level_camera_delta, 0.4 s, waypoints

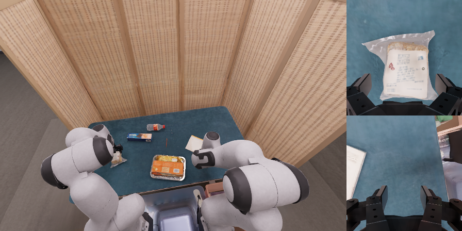R 193 1020 454, 0 100 -1, -10 -1 -99, 45. L -476 1046 539, -1 100 -1, -95 -1 -30, 85. Camera 1131, -2 75 66, 100 3 0

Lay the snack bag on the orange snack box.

R500500500500500500499 L497543499500500500499
